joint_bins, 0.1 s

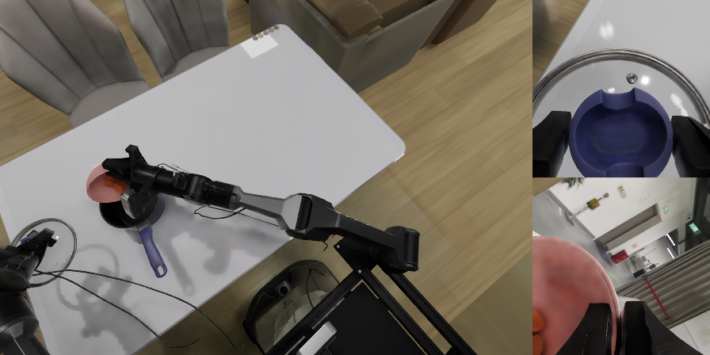R joints 39 155 -153 -3 -5 -55, 564 179 241, 77 63 1, 30 -37 88, 5. L joints 15 125 -108 3 41 -9, 538 446 167, 62 22 -75, 33 -94 0, 58. Camera 176 20 779, 27 -21 -94, -60 -80 1

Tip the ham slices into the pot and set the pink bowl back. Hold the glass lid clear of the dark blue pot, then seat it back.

130 134 124 125 119 121 0 128 128 128 128 128 128 47
